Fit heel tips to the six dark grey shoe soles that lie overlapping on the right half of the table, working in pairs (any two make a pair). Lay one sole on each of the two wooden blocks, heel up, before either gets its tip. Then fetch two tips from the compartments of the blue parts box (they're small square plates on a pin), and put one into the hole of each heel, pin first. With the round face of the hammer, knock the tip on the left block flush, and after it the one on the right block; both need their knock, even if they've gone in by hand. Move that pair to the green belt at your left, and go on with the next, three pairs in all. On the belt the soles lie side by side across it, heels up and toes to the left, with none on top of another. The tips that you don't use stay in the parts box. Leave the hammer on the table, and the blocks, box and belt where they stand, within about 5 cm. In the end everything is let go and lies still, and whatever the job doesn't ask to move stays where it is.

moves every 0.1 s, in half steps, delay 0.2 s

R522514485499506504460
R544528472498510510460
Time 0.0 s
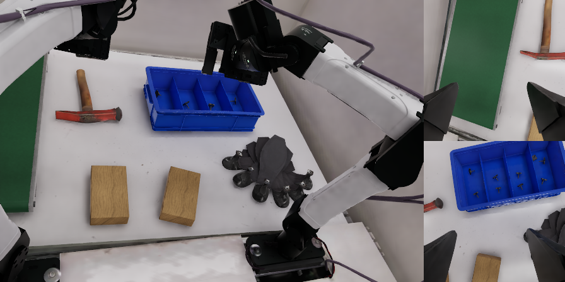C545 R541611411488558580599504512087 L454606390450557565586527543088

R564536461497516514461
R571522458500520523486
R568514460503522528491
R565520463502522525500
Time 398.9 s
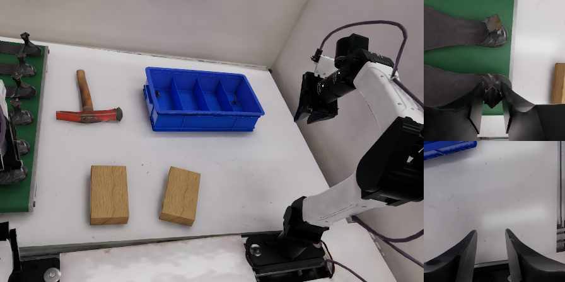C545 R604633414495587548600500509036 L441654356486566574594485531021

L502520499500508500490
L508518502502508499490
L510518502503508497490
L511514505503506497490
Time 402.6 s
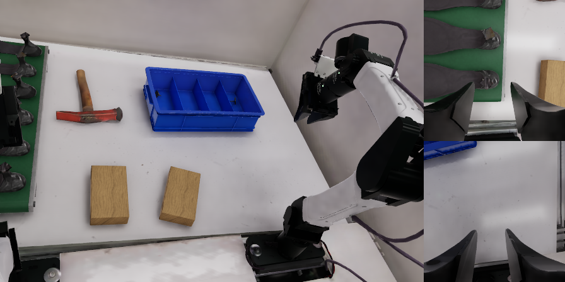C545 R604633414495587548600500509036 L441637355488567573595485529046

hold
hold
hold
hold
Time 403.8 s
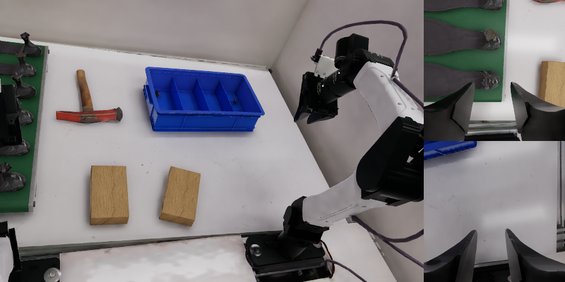C545 R604633414495587548600500509036 L441637355488567573594485529046

hold
hold
hold
hold
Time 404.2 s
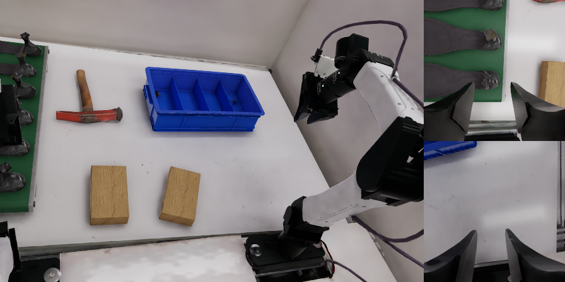C545 R604633414495587548600500509036 L441637355488567573594485529046

done
